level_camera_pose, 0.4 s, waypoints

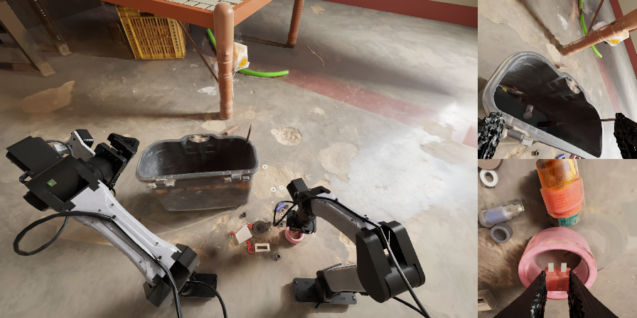R 226 802 288, 1 100 -2, 98 -1 -21, 19. L -292 423 349, 12 49 86, 64 -71 31, 94. Camera 850, 0 78 62, 100 -1 0
R557701322501600498598499479019 L427606337512549586564429531094

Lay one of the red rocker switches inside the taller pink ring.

R556701323500600498598499479012
